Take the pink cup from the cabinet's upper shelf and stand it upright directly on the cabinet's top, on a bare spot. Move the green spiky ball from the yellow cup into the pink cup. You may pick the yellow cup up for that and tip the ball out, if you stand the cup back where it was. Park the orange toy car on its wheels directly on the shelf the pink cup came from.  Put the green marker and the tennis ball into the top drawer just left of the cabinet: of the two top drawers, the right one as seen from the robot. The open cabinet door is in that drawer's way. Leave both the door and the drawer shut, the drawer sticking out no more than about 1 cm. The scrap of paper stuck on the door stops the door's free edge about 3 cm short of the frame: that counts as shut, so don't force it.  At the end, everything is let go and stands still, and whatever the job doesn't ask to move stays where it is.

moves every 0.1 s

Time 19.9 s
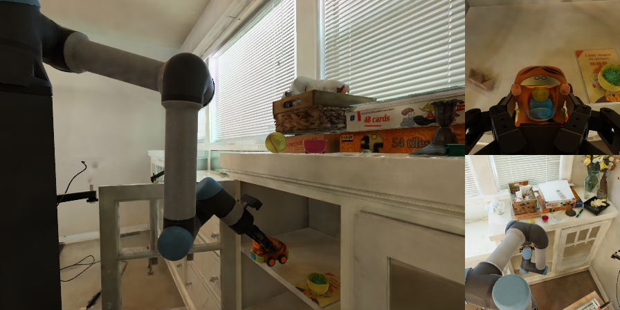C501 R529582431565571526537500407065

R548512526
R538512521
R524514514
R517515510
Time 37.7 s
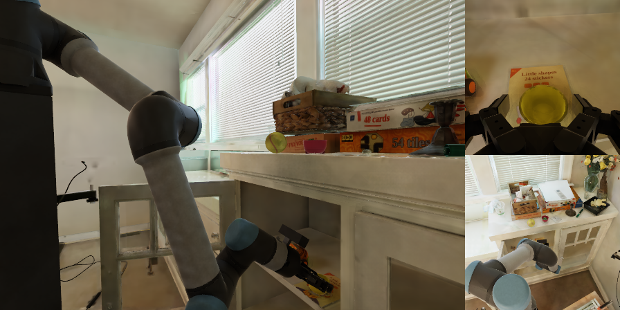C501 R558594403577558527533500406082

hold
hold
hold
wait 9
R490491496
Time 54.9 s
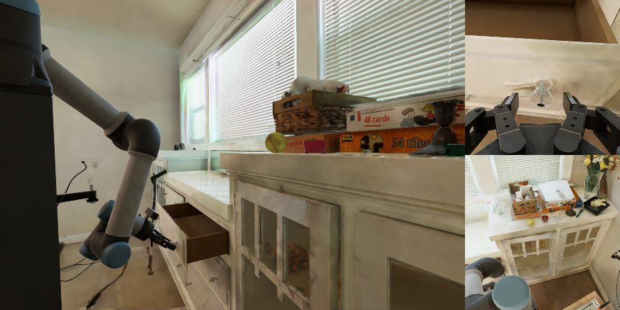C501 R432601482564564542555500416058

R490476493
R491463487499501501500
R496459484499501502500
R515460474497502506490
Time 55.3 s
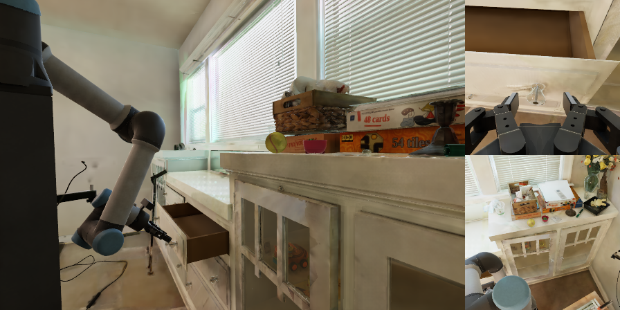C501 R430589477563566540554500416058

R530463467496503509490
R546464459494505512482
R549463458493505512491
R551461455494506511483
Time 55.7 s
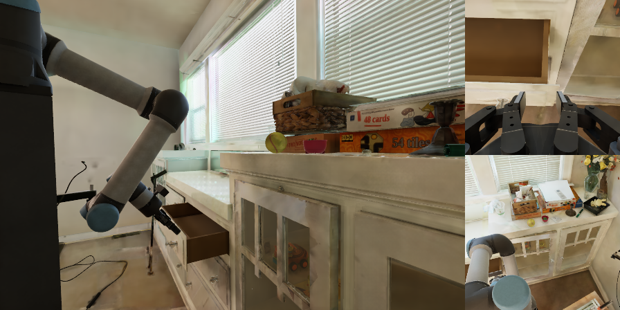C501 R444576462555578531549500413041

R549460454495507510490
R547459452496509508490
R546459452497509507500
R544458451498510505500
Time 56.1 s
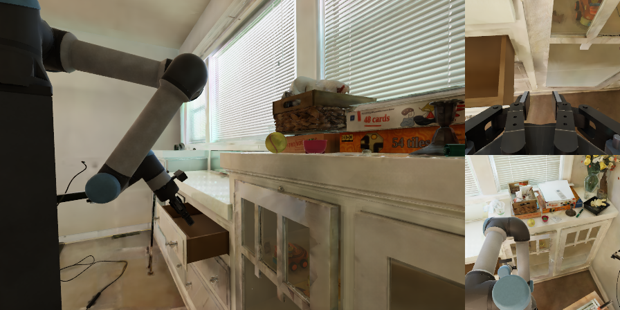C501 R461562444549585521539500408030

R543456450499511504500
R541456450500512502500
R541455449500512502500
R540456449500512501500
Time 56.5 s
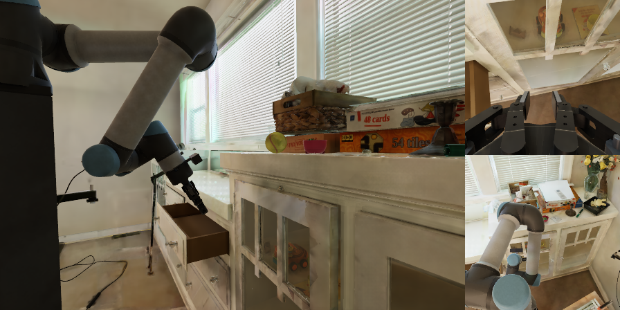C501 R476547426548587513525501403030

R541455449500512501500
R540456449500513501500
R541455449500513502500
R540455448500512502500
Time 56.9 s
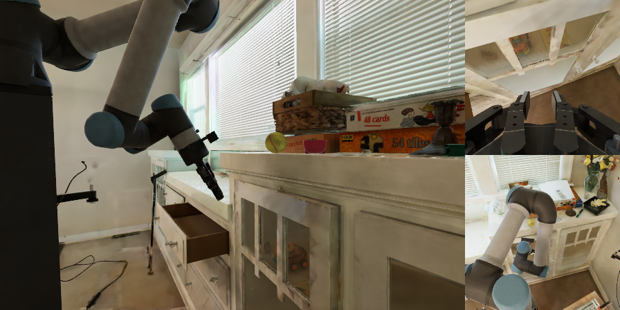C501 R490532407547588505509501400030

R540455448500512501500
R539456448500512501500
R540455448500513501500
R541455448500513501500
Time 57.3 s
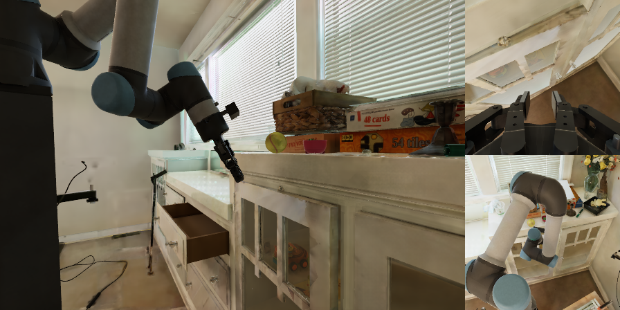C501 R504517388546589498493501400030

R542455448500513501500
R543457448500512501500
R545458447500511501500
R547461448499511501500
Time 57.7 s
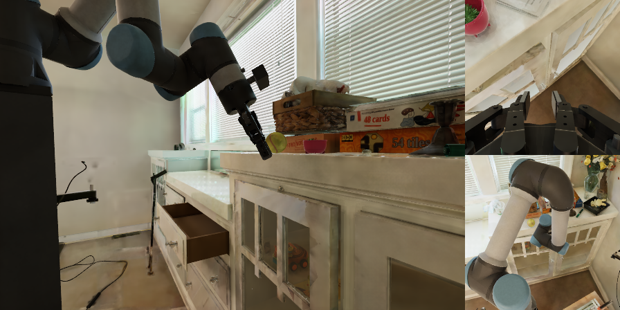C501 R519502370543590492479501402030

R550463448499510501500
R553467450499509500500
R555470450500508500500
R558474451500507500500
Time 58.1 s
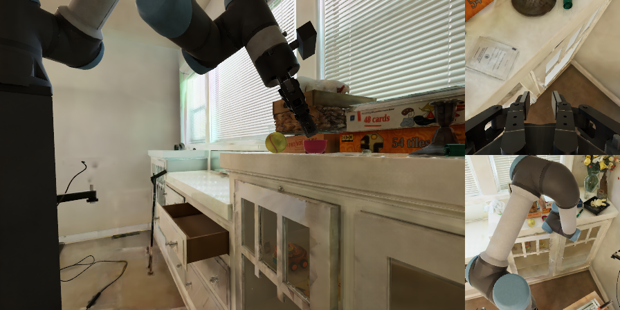C501 R538492352540591487468500405030

R559477452500507500500
R562483455499505500500
R562488457500504500500
R556494464
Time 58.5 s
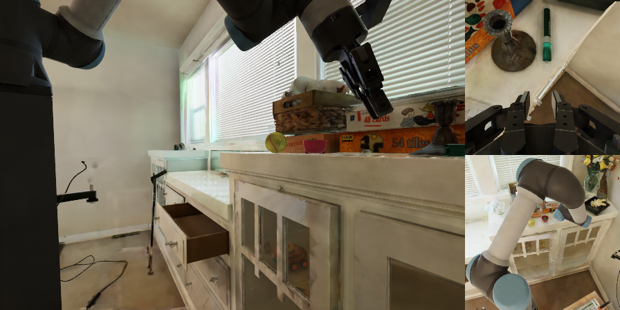C501 R560486336539591484462500407030

R549497469
R535500480
R526500485
R512500493
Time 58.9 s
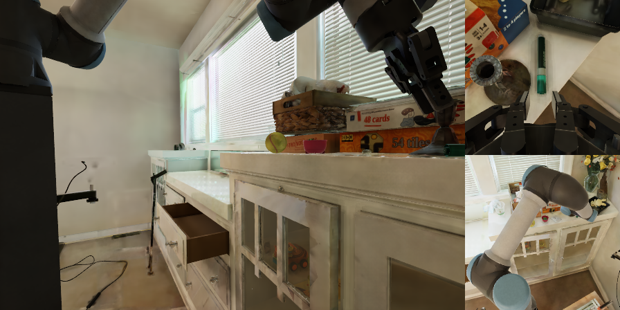C501 R572486328539591484462500408030

R506500496
hold
hold
R503511499
R505522497
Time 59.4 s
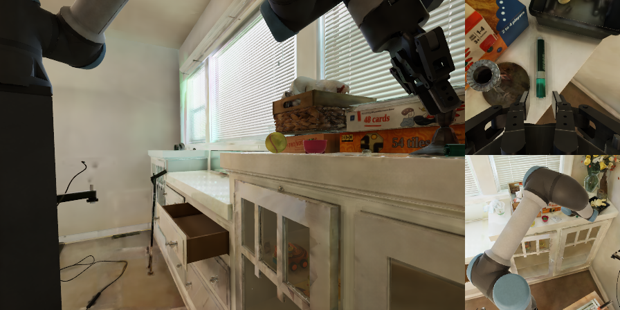C501 R573488328539591484462500408030

R507528496500501500500
R508524496
R509521496
R509519497
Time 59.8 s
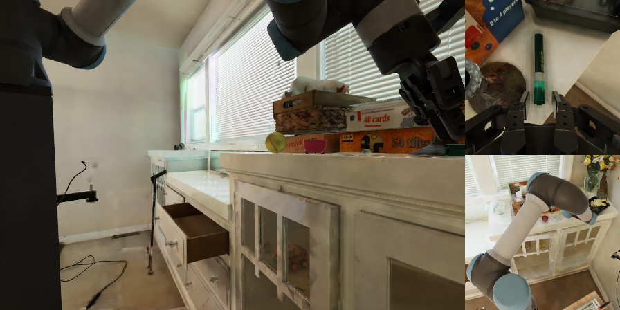C501 R576497326539591484461500408030

R508517498
R508516498
R505509499
R503504500
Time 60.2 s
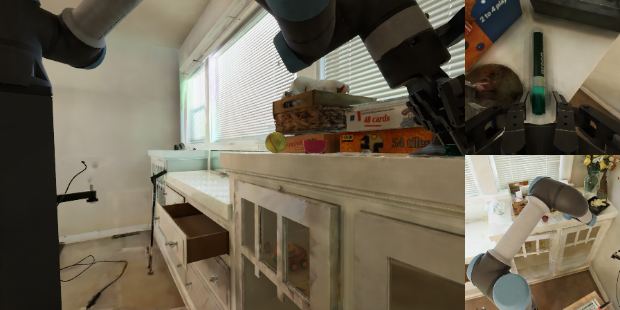C501 R578502325539591484461500408030

hold
hold
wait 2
R500500501500500500470
R500500501500500500470
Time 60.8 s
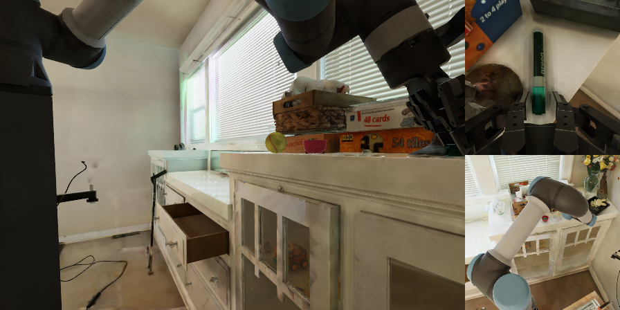C501 R578502325539591484461500408024

R500500501500500500470
R499499502500500500483
R501499501500500500482
R499499501500500500482
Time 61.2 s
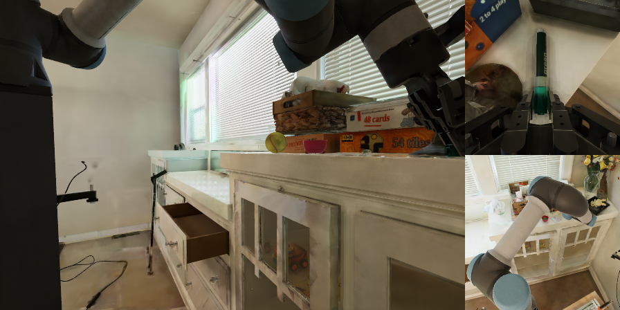C501 R578502325539591483461500408018

hold
hold
hold
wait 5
R492485503
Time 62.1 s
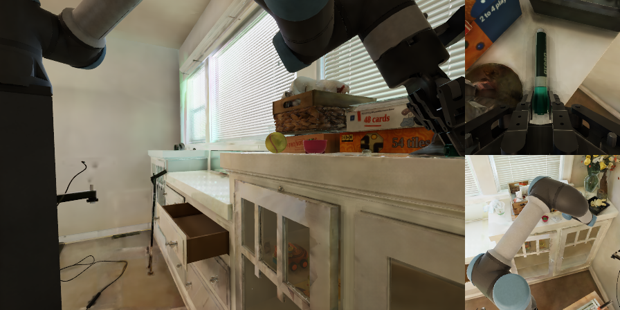C501 R577501325539591483461500408018

R485472505
R463460503
R449458497
R430462494
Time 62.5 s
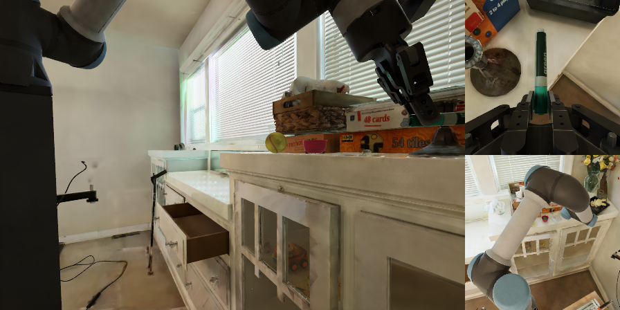C501 R563489327538591484461500408018

R425467494
R423478511500497499490
R427485528500496499490
R438497550500494500490
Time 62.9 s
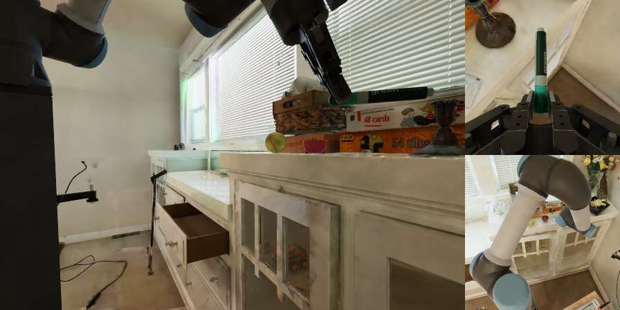C501 R536482333539591486464501407018

R446503560499494500490
R454509568499492500490
R455510570499492499490
R457511571500492500490
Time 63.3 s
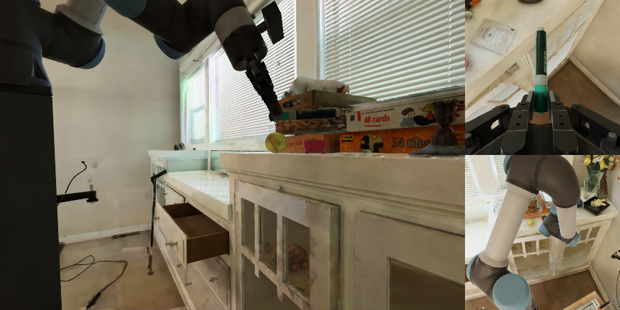C501 R518485358540591489473500404018

R457511571500493500490
R457511571500493500490
R456511571499493499490
R455512571500492499490
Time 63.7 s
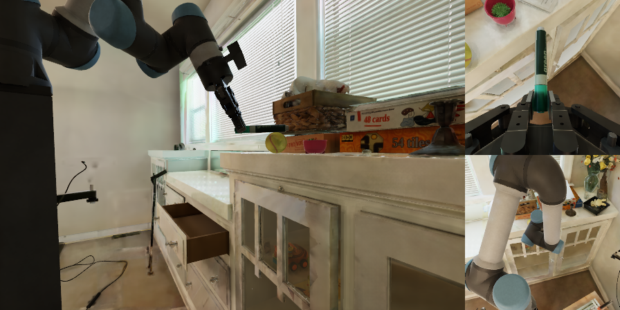C501 R502489384542591493482500402018

R455513571500492500490
R456516572500493500490
R458518573499494500490
R459522572499494500490
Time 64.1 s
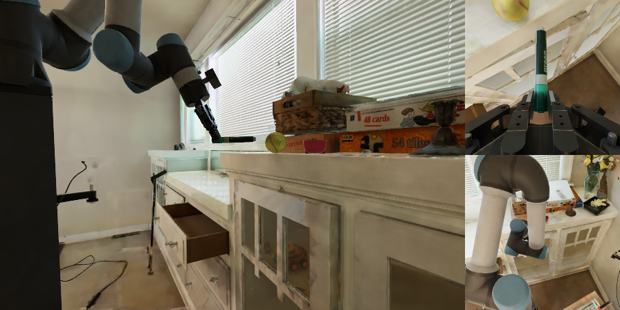C501 R486494410543590496491500400018

R460525572500494501490
R462530571500495501490
R464532571500496500490
R468536570500497500490
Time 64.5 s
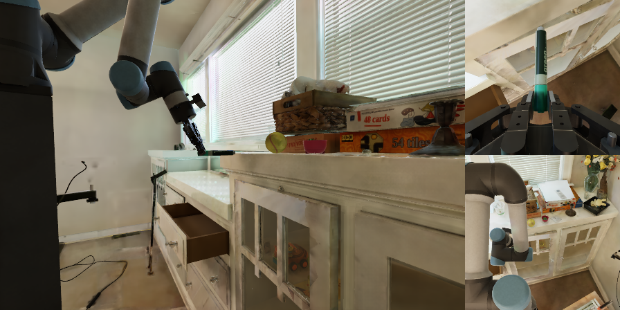C501 R472505436542591499497500400018

R470539570500497500490
R474545569
R476548568
R479552566
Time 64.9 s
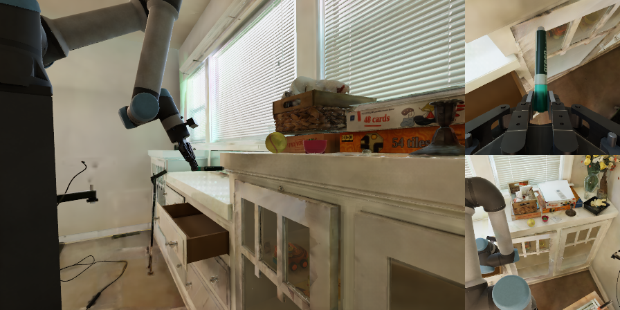C501 R462520462542591500499500400018

R480554565
R482558561
R483561559
R485567551
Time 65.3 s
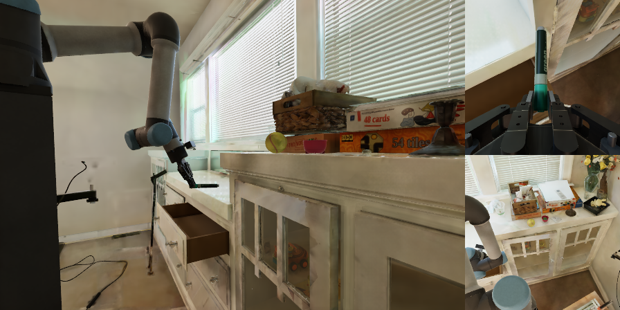C501 R456541484542591500499500400018

R487572546
R491579533
R493583524
R497586513
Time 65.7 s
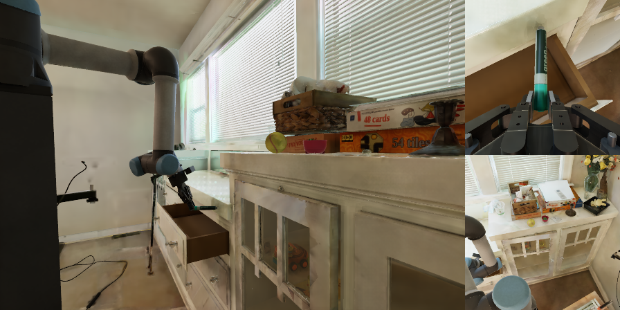C501 R453569496542591500499500400018

R498587510
R510578510
R519569513
R525549513
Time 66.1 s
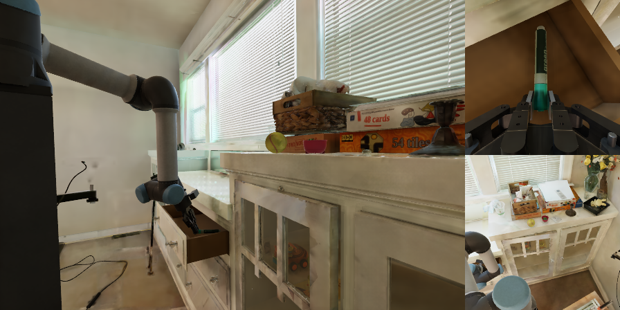C501 R457596501542591500499500400018

R522538510
R516527506
R512525504
R506515501
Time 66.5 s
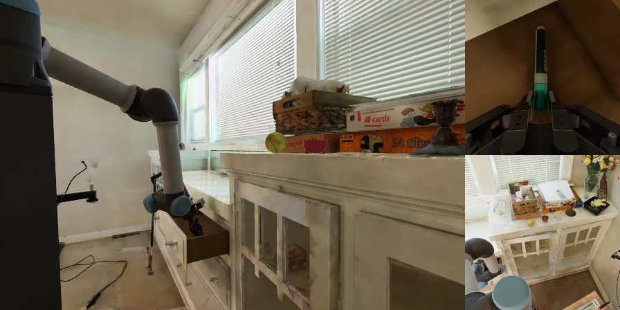C501 R462605504542591500499500400018

R503508499
R500502497500499500522
R501502498500499500522
R500502498500500500522
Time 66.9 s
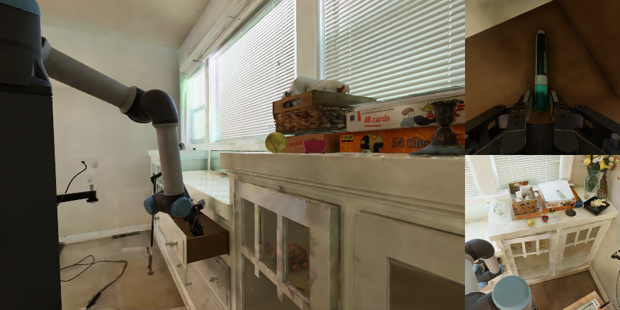C501 R463606504542591500500500400030

R500502498499500500516
R500501498
hold
hold
